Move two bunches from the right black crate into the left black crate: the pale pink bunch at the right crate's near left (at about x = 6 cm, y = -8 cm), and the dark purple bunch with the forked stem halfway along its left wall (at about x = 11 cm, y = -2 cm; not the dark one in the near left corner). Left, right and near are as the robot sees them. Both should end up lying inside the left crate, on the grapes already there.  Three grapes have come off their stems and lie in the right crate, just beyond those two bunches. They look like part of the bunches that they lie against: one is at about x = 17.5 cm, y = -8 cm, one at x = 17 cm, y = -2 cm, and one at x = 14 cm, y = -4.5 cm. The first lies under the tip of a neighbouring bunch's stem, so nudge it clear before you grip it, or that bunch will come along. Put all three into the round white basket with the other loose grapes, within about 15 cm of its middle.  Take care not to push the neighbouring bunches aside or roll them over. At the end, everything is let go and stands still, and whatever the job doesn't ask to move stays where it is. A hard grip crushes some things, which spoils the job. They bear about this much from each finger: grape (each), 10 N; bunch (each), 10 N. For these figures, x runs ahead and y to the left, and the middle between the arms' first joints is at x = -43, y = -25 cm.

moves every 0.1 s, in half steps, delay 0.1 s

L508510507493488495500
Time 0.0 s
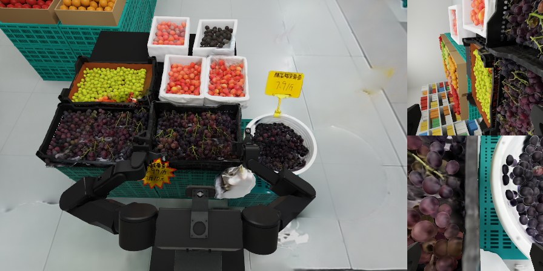C560 R560765385501583555600501497099e618739318 L443719371505534594498594466099e371728308

L517520516485476487500
L540524523484478481500
L520526524483472493500e504228602
L505532524480464494500e554176618
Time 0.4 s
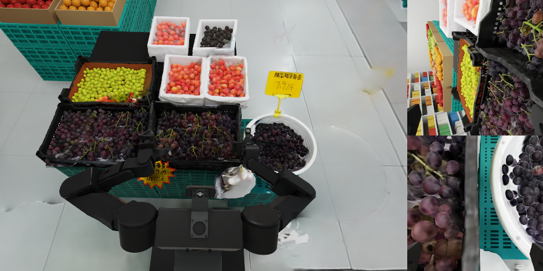C560 R560765385501583555600501497099e618739318 L447721373498541591512591460099e372719318

L505540529475456490500e612172633
L496544533472446489500e646194634
L487546537471438490500e668226624
L473542542471432494500e670270605
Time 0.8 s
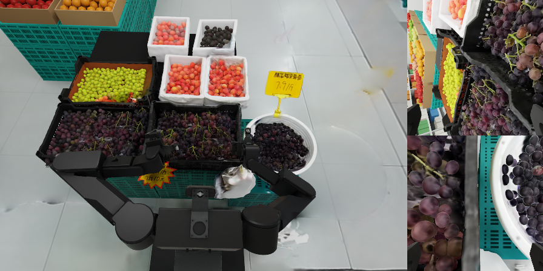C560 R560765385501583555600501497099e618739318 L455726375495552585526583451099e380690333

L469534546475432499500e659324582
L483520548485444501500e628392559
L512514539490466498500
L518528524483470488500
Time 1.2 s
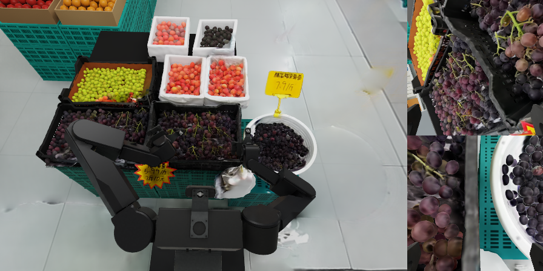C560 R560765385501583555600501497099e618739318 L453732381469566568549573452099e404664347

L525528526484470485500
L533530527484470485500e548510530
L531528527484470485500
L529526528484472485500
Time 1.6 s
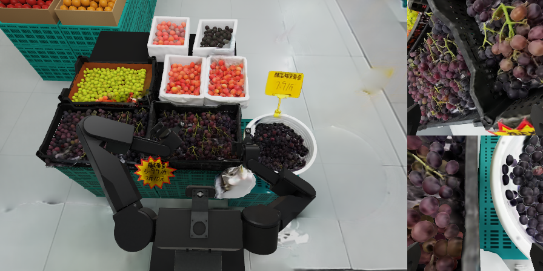C560 R560765385501583555600501497099e618739318 L456737385463577552566561456099e411665352

L526532523482470484500
L527532525484468485500e537516522
L530528526484470485500e542510522
L530524530485472487500
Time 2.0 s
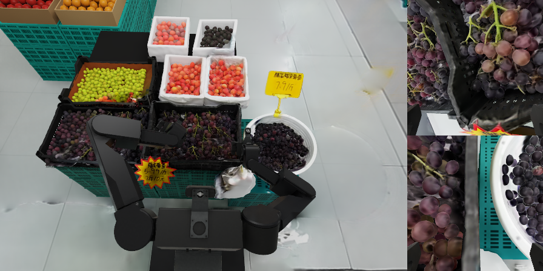C560 R560765385501583555600501497099e618739318 L460742389462586533580549465099e415669355

L526530527483468484500
L526546523482466484500
L526550521482468484500e533532522
L518534514489482490500e530508512
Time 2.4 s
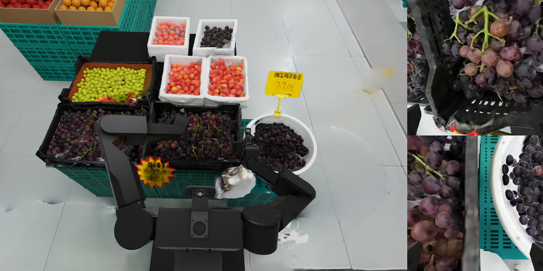C560 R560765385501583555600501497099e618739318 L464748393466593515591536478099e420674359

L506522517499490498500
L499530507495492498500
L502536504494492496500
L504540498492494497500e517508507
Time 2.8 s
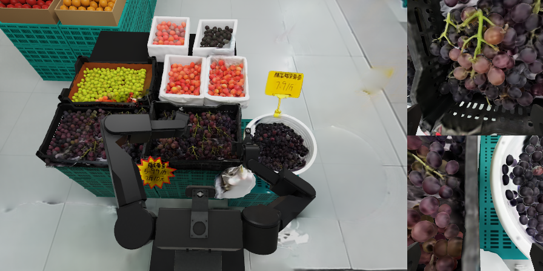C560 R560765385501583555600501497099e618739318 L465752396468594510593533485099e422675360

L505530497494494496500e520498506
L502514508
L504506509500496500500
L505510506
